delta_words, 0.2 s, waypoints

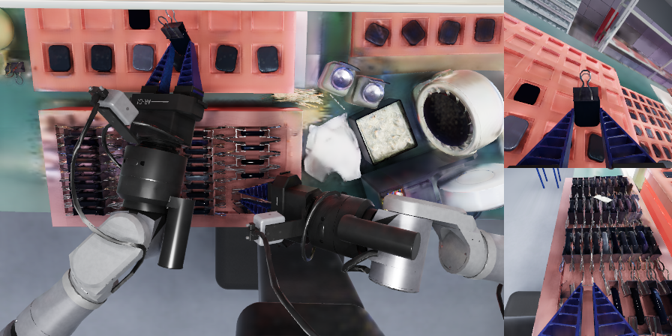R -17 661 -205, -81 58 0, 0 0 100, 14. L -107 592 45, 16 28 95, 86 -51 1, 34. Camera 788, 0 97 -22, 100 0 0

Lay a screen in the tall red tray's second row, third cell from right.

R down 1 near 1 tipaway 0 open 13 L close 14
